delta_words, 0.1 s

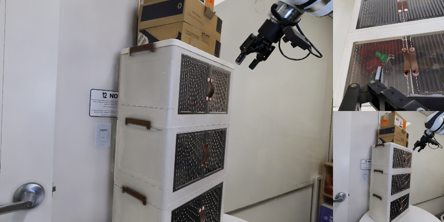R 271 -153 728, -41 75 52, -79 -1 -61, 87. Camera 613, 0 3 100, 100 -6 0

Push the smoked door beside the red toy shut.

R right 12 down 4 near 12 cw 1
